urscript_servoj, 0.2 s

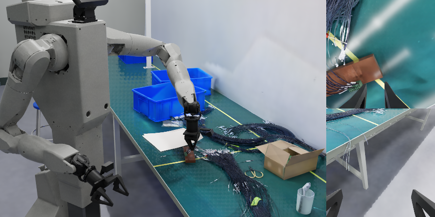R joints 30 -4 -4 120 -3 -21 0, 453 -263 117, 93 -3 -37, -2 -100 3, 89. L joints 53 69 -85 -108 139 30 -59, 455 321 86, 5 -1 -100, 22 -98 2, 23. Torso joints -264. Base. Camera 1239 -1206 915, -50 80 -34, 85 53 0
servoj([0.5240, -0.0683, -0.0624, 2.0860, -0.0533, -0.3710, 0.0055]) # right
rq_move(3) # right
servoj([0.9242, 1.1994, -1.4823, -1.8800, 2.4254, 0.5173, -1.0357]) # left
rq_move(191) # left
set_torso([-0.264])
set_base([0.000, 0.000, 0.0000])

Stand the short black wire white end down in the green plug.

servoj([0.5246, -0.0683, -0.0593, 2.0566, -0.0515, -0.3336, 0.0055]) # right
servoj([0.8807, 1.2023, -1.4696, -1.8824, 2.4256, 0.4640, -1.0366]) # left
set_torso([-0.252])
set_base([0.000, 0.000, 0.0006])
